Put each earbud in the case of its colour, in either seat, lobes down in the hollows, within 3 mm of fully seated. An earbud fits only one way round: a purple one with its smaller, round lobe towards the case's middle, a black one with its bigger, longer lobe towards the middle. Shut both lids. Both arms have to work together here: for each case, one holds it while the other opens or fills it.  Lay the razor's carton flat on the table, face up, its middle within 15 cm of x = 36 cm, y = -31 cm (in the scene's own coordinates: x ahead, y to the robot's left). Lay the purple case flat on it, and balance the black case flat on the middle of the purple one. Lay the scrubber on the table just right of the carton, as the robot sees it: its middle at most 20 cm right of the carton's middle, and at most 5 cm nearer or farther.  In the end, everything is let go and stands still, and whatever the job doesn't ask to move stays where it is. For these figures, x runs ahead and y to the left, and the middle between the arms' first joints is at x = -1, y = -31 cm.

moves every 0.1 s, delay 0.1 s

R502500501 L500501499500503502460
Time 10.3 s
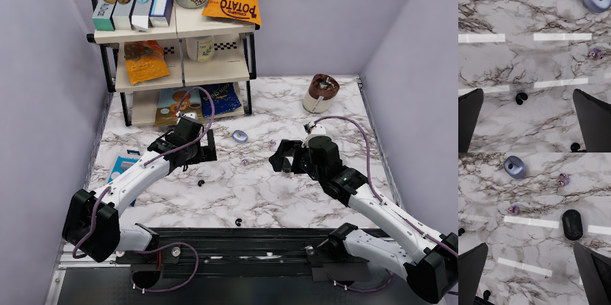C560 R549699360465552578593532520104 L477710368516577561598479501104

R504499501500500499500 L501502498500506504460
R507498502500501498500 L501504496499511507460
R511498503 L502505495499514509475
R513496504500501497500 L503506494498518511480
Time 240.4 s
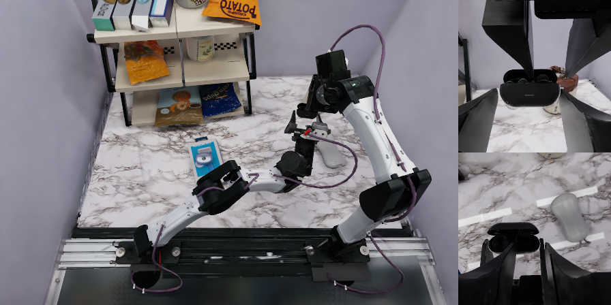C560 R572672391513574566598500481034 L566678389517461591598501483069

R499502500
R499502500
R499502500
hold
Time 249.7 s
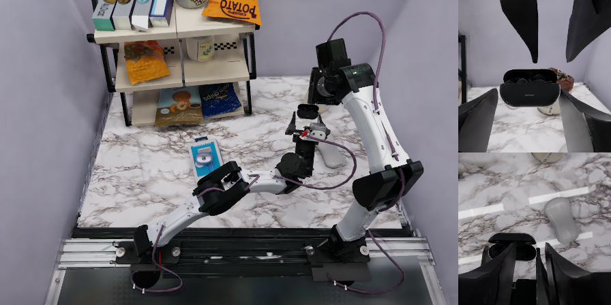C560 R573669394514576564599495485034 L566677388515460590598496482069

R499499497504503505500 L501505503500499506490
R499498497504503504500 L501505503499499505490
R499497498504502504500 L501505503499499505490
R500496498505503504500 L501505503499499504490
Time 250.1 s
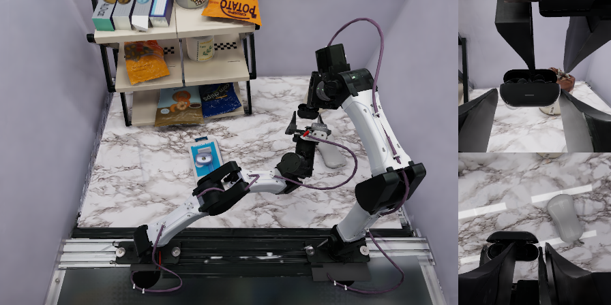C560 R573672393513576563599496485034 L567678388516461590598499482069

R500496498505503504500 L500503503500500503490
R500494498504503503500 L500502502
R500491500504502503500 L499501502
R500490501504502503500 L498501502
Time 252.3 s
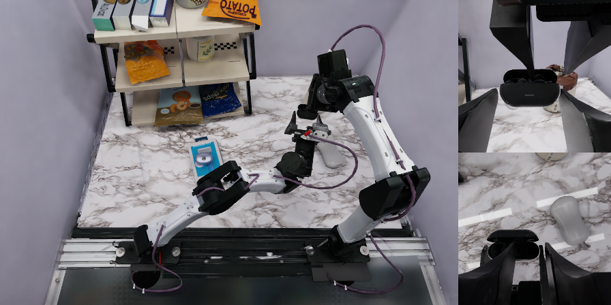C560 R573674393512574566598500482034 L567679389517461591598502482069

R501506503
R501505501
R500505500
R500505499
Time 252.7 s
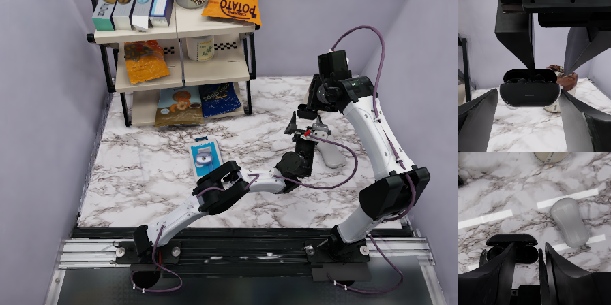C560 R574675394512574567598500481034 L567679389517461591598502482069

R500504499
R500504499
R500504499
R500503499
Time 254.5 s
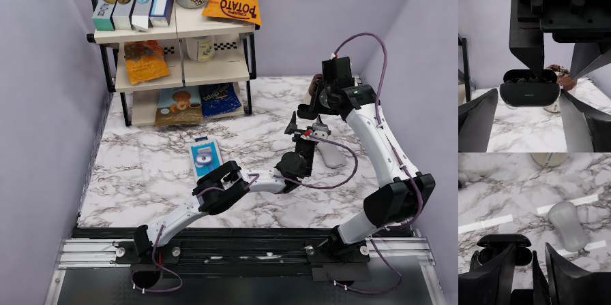C560 R576676393512570570598501482034 L567679389517461591598502482069

R501497500
hold
hold
R499501502
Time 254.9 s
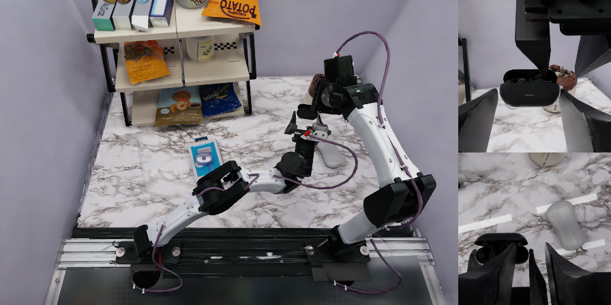C560 R577675393513571569598500482034 L567679389517461591598502482069

R499502502
R499502501
hold
hold
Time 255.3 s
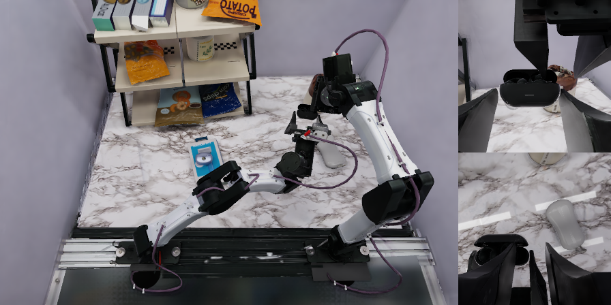C560 R576675393513572568598499482034 L567679389517461591598502482069

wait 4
R499498499
R499496497499500500500
R498493494
R499490492
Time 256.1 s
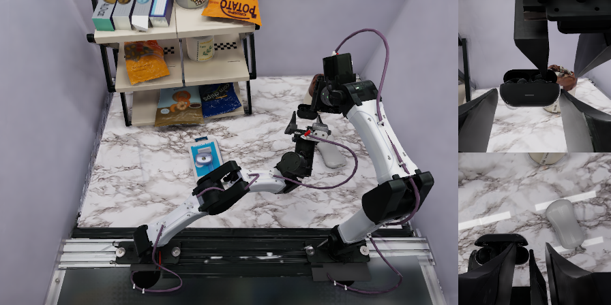C560 R576674393513572568598500482034 L567679389517461590598502482069

R500487490
R502483490
R505476491
R508474492
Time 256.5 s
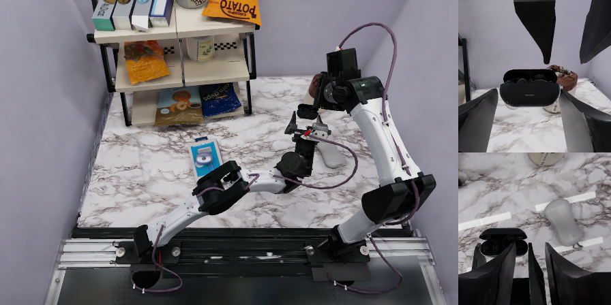C560 R577667392513571569598500482034 L567679389517461590598502482069

R510487492495499500500 L497506499495503497490
R510501491492498499500 L493513498490507493490
R510518490489497499508 L490521497485511491490
R508527491488496499508 L489530497482512491490
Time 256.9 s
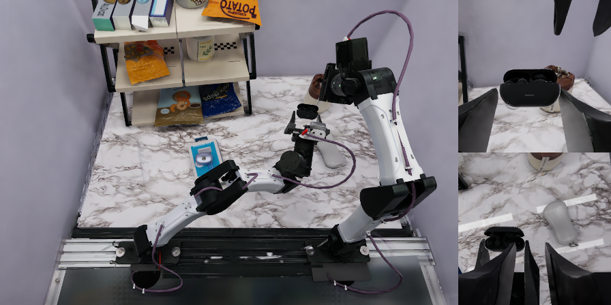C560 R579662391512573568599500483036 L565677388519464591597495477069

R506531492488495500506 L490540498480513492490
R506538492487494500500 L491549500479513493490
R507542490485494500500 L490556501477513495490
R507541490485494500500 L490557500476513496490
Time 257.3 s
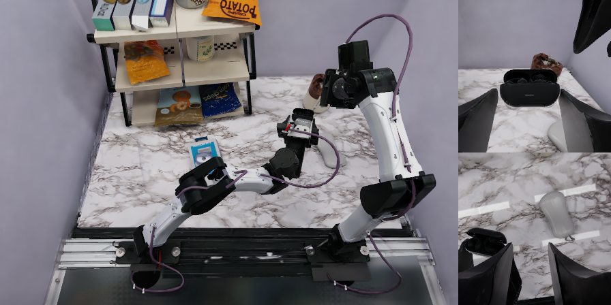C560 R581669389509579561599499487042 L561682386527477593593480468069

R508539490486493500500 L488558498475514496490
R508539489485493500500 L486559496475514496490
R508540488485493500500 L484563494474514496490
R508538488485493501500 L483567493473513496490
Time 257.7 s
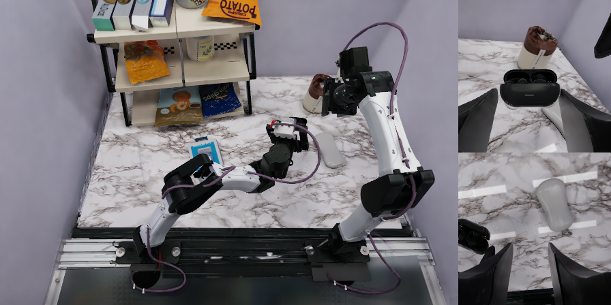C560 R584677387506585553600498493042 L557691384538493592586467462069

R507537487485494501500 L482569491473513497490
R507535486486494502500 L481569490473512498490
R506533485487494502500 L481564489473511499490
R506532484487494502500 L481560489474510499490
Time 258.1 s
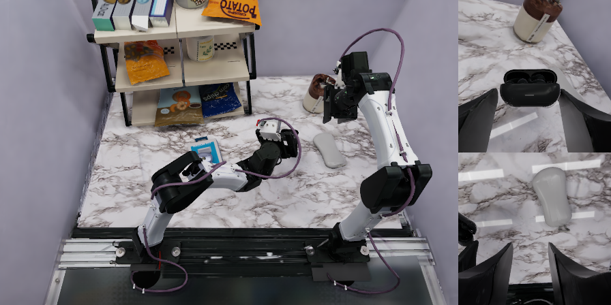C560 R587685386502590544600498498042 L552705382549512586580455460069

R505528486488495501500 L482555489474509500490
R503526487489496501500 L482553489475507501490
R501522488490497501500 L485544491480505502490
R501518488492498501500 L485543491481503503490
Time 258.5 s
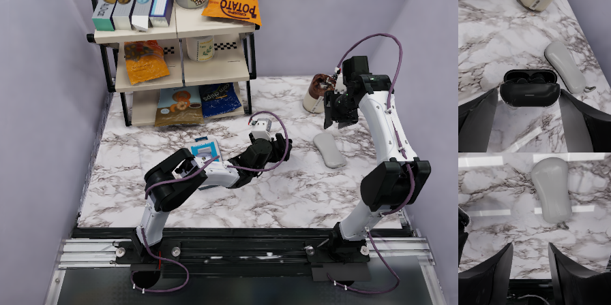C560 R588689384500592539600499502042 L549713380557527578575445464069

R501514489493499501500 L484541491482502504490
R501513490494499501500 L483539492483501504490
R501513490494500501500 L482537494483500505490
R501512490494500501500 L483535495484499505490
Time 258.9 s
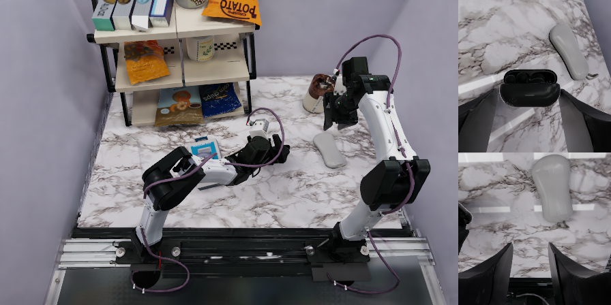C560 R588690384499593538600499503042 L548718378560537571574441468069

R501511491495500501500 L484533495485499505490
R500506494497500500500 L486529496484498505490
R500503497 L488524498484498505490
L489520500484496505490
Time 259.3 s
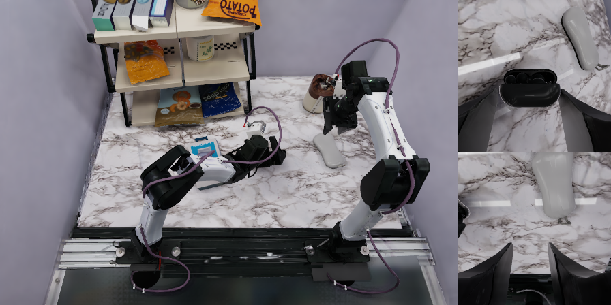C560 R588693382499594533600500503042 L546725376559548564576440475069

L491516502484496505490
L491516502484495504490
L489518501484494505490
L488521501484493505490
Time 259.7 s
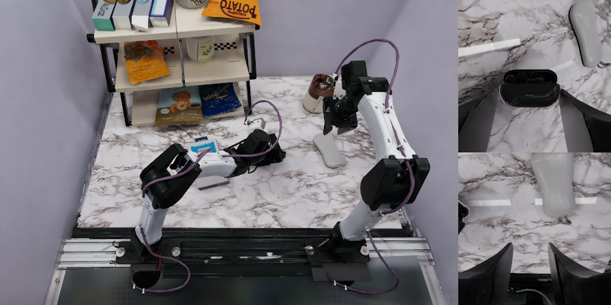C560 R588693382499594533600500503042 L546724376558556559577439483069

L488522500484492505490
L490522500487493505490
L490522501490494504490
L490523502493495504490
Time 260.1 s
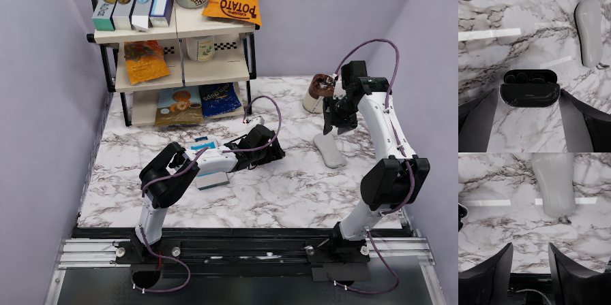C560 R588693382499594533600500503042 L545723376555562555578438492069

L490523503495496504490
L491522504496496504490
L491521504497496504490
L492521504497497504490
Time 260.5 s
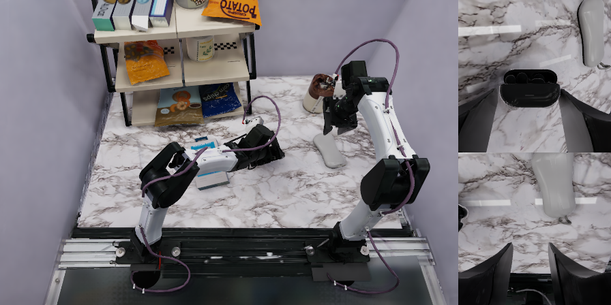C560 R588693382499594533600500503042 L545724376554564555578438494069

L494519502497498504490
L496516501498499503490
L497509500
hold
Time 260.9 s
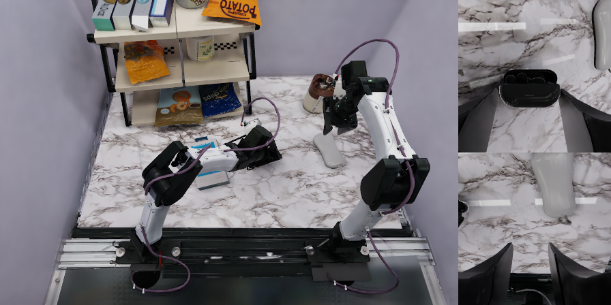C560 R588693382499594533600500503042 L543729376552567553580440497069

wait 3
L495499496499502506490
L490499491498504513490
L486500487496507519490
L484500484495509524490
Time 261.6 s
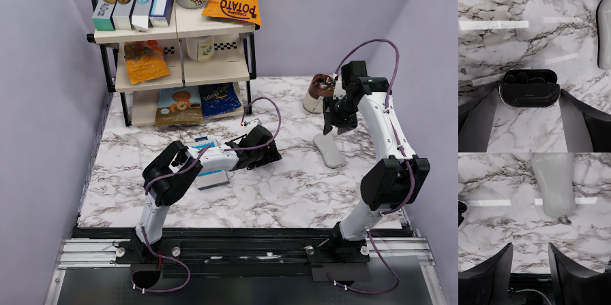C560 R588693382499594533600500503042 L542729376548571552584445497069

L484501481495510527490
L485503481494510527490
L486508481495509523490
L486514479494509524490
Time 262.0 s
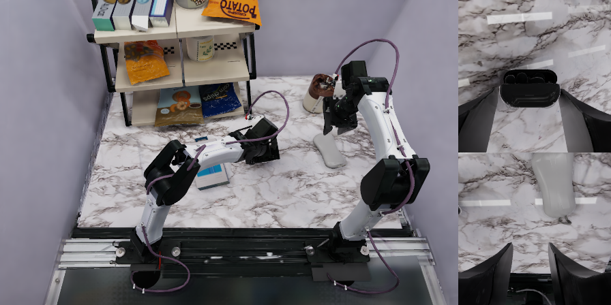C560 R588693382499594533600500503042 L539726375537580547592461493069

L485514479493509525490
L489509483495508522490
L489506483495509522490
L486506482494510524490
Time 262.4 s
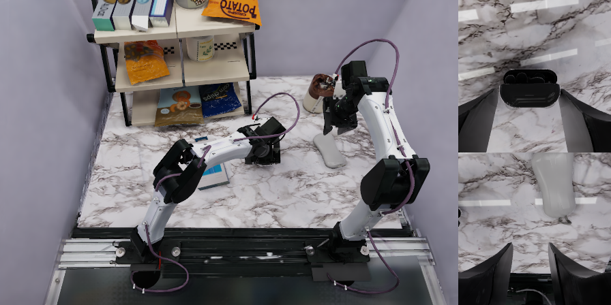C560 R588693382499594533600500503042 L537729372525588541597477489069

L488505485494511525490
L489506486494512526490
L487506485493512525490
L486504484493512525490
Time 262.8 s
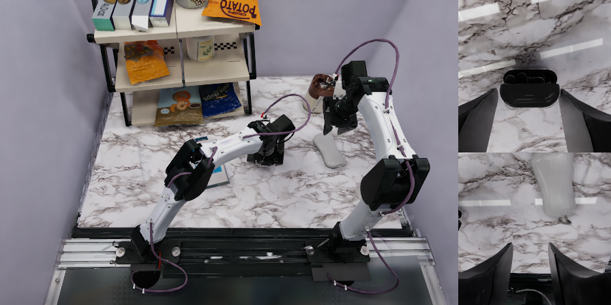C560 R588693382499594533600500503042 L538729372513592536598494481069

L485502484494512521490
L485501484494512518490
L485501484495510514490
L489500487496507510490
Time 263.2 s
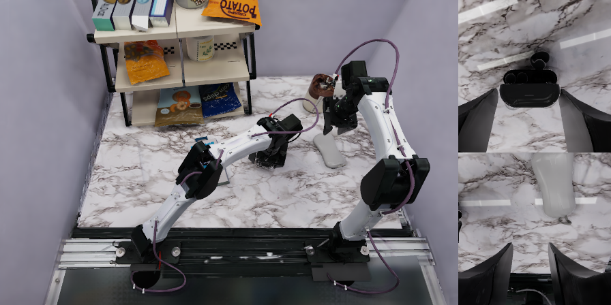C560 R588693382499594533600500503042 L536729371504595532596505473069

L491501488497505508490
L494501489498504506490
L495501490498503506490
L496501491499503505490
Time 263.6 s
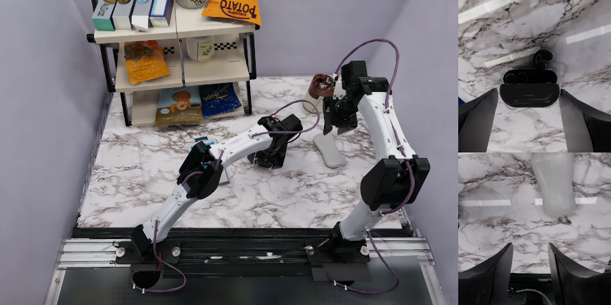C560 R588693382499594533600500503042 L535729370502595531595507471069

L497500492499503504490
L498500494499502503490
L498500497
hold
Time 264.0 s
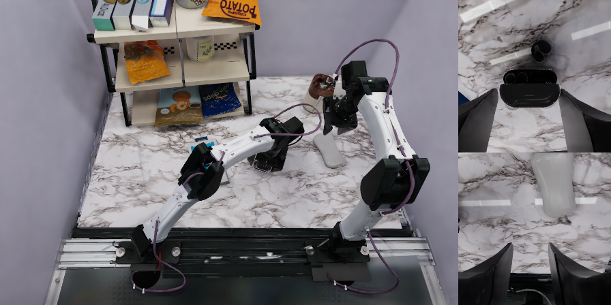C560 R588693382499594533600500503042 L534729368499596529594511468069

hold
hold
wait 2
R497503500499502501500 L500494501505500498490
R494505499497503502500 L501487501509500497490
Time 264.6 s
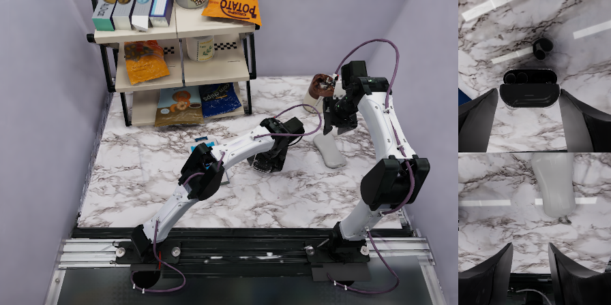C560 R588693382499594533600500503042 L534729368498596529594511468069

R490509498496506503500 L499477502515499495490
R487514498494509504500 L500462503521499492490
R482519497491511505500 L501452505526499490490
R480524496489512505500 L503444510529499487490
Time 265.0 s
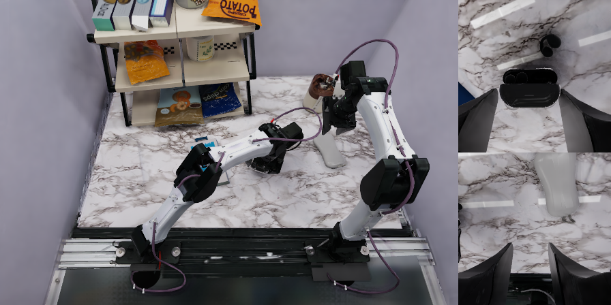C560 R586693382498594533600503498042 L531727367498591540594516469069

R478528495487514506500 L503443513530499486490
R478528494487515506500 L501447514530498486490
R476528493486516506500 L499450515529498487490
R475529492486516507500 L498451514529498488490
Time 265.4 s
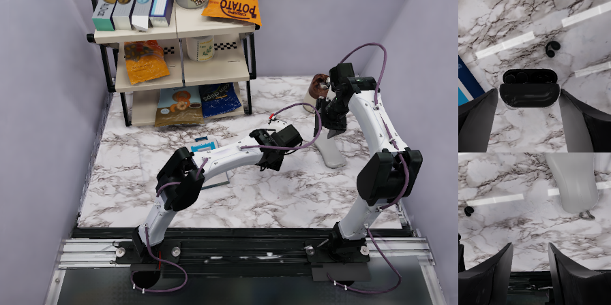C560 R580699382497597525599506486042 L531715368506579562595514472069

R474530492485516507500 L498449514530499487490
R473530491485517507500 L497447514530499487490
R473530490484517507500 L496446514531499487490
R472531489483517507500 L497444515531498486490
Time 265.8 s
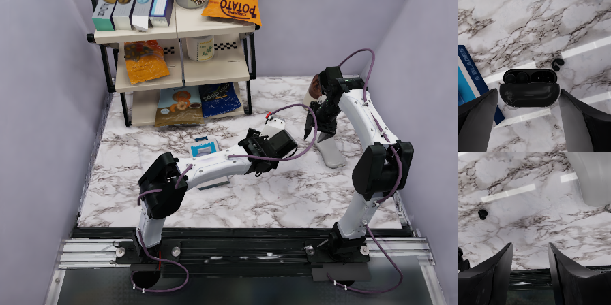C560 R573705382494598517595511472042 L529705371512561578595515474069

R472531489483517506500 L496444514531498486490
R472531488483518506500 L495444513530499486490
R472530488483518506500 L494443512530499486490
R472529488483518506500 L494442511530499485490
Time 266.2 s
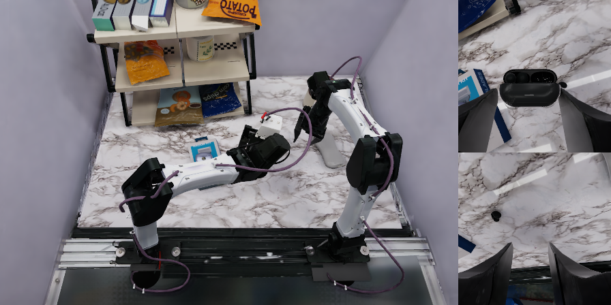C560 R565711381490599508590512458042 L527695374516540590596514477069

R472530488482518506500 L494440509531499485490
R471531488482518506500 L494440507531499484490
R471530488482518506500 L494439505531499484490
R470529488483518506500 L493438504531500484490
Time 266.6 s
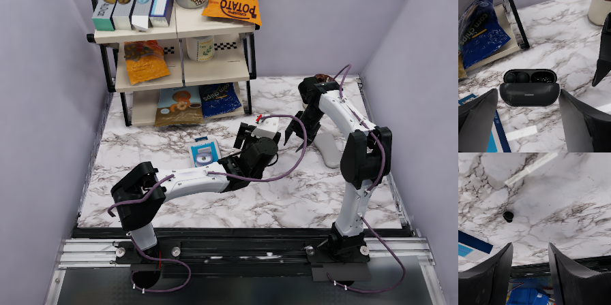C560 R558717380485599498582511444042 L525686377518515597597513480069

R470528489483518506500 L492436501531500484490
R470529489483517506500 L491437499530501484490
R478524491486513504500 L492450498523501486490
R480523491486513503500 L493457497521502488490
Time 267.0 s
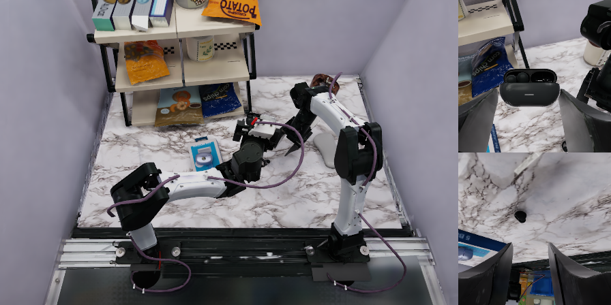C560 R550723379479597491573509432042 L524671378517489598598508483069

R482521491487512503500 L495467497519502491490
R482521490487512503500 L497474496519502493490
R485519490489509502500 L499481496515503495490
R487518489489508502500 L499484495513504496490
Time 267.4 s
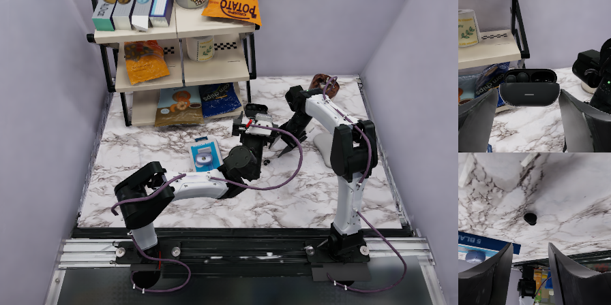C560 R546726379475596488566508425042 L523665379513475596599503487069

R488517490489507502500 L500485495511505497490
R489517489489507502500 L501486495510506497490
R489518489489507501500 L502490495509506499490
R489517489489506501500 L502492496509506499490
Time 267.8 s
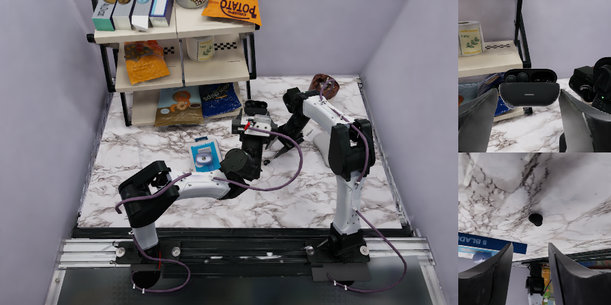C560 R544727379472595486562507422042 L522661378512469594599501487069

R489517489489506501500 L502492496509505499490
R491517489490505501500 L503494496508505500490
R494514490491504501500 L502496497506505501490
R496512490492503501500 L502496497506506501490
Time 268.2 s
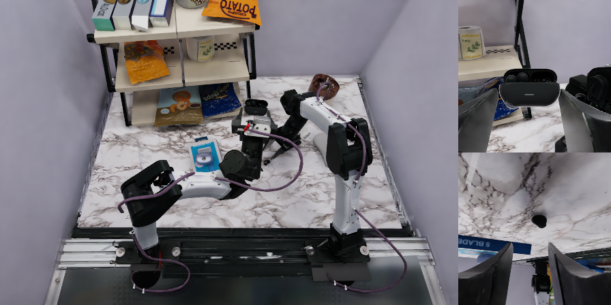C560 R541729379471594484559505419042 L522660378512466593599500488069

R497511489492502500500 L502495497505506500490
R498512489492502500500 L502495497505506500490
R498512489492502500500 L502496497505505500490
R498511489493502499500 L501496497505505500490
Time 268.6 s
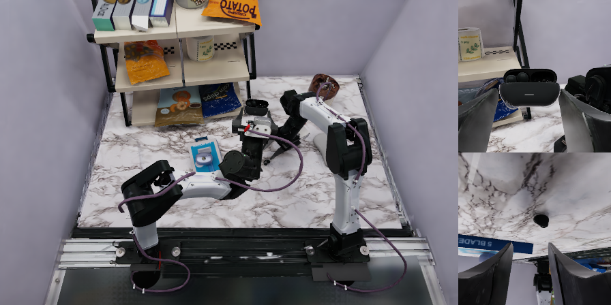C560 R541730379470594483558504419042 L523660378514465593599501485069

R499507491495501499500 L500494498504503499490
R499501495 L500495499503502499490
R500498498 L500495499
R501498499 L500497499
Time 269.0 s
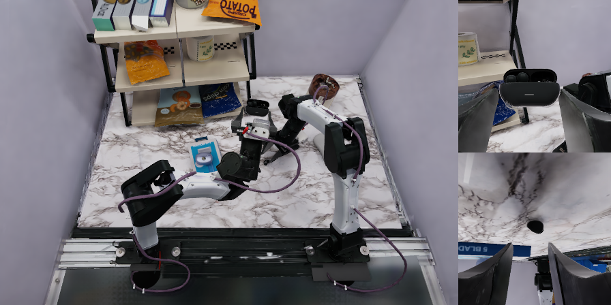C560 R540732377470593479557500418042 L523659377517462591598501482069

R501498499
R501498499
hold
hold
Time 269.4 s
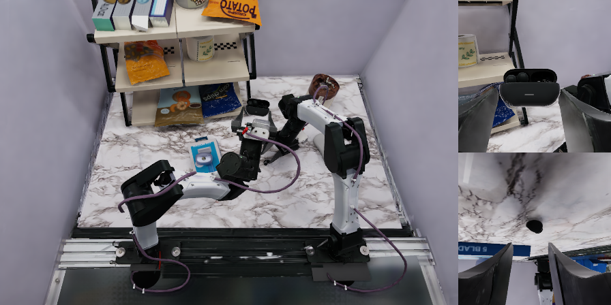C560 R540732376470593479557499418042 L523659377517461591598501482069

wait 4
R499503500
R498507498
R498511498
R498513499
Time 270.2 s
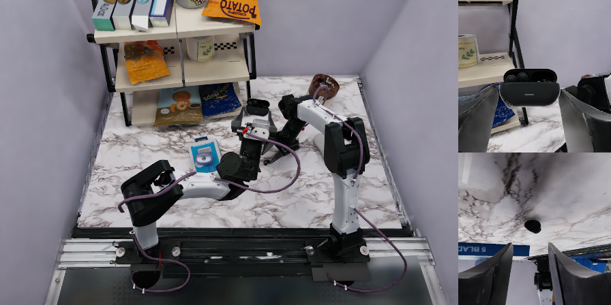C560 R541733375471593477557498418042 L523659377517461591598501482069

R497513502
R497513504
R498515503
R498515501
